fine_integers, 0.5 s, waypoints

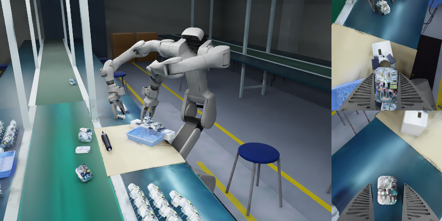R -26 -570 29, -6 28 -96, 98 21 0, 82. L 9 -260 88, 1 -30 -95, -98 18 -7, 61. Base. Camera 1380 1070 840, -72 -61 -34, -65 76 0
-2637,-57003,2881,-18192,-22621,-2700,8217,941,-25950,8793,18627,-22662,3661,6058,0,0,0

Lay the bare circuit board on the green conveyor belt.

-2553,-56862,2212,-18186,-22651,-2695,6834,695,-25968,7869,18597,-22643,3632,5415,-3,-2,-4
